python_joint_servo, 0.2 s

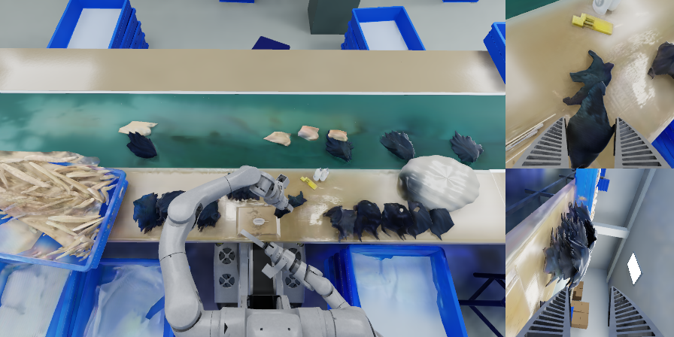R joints -115 -35 -22 -115 -91 18 -26, 341 80 121, 56 83 5, -17 5 98, 55. L joints 3 22 94 -82 -138 54 40, 475 -107 82, 4 -35 -94, -56 -78 26, 67. Camera 53 55 1360, 44 -1 -90, -1 -100 1
right.servo_j([-2.005, -0.613, -0.390, -2.000, -1.589, 0.308, -0.445])
right.gripper.move(0.055)
left.servo_j([0.045, 0.378, 1.632, -1.423, -2.405, 0.950, 0.700])
left.gripper.move(0.067)

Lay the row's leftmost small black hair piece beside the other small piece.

right.gripper.move(0.056)
left.servo_j([0.046, 0.272, 1.648, -1.388, -2.367, 0.961, 0.698])
left.gripper.move(0.062)
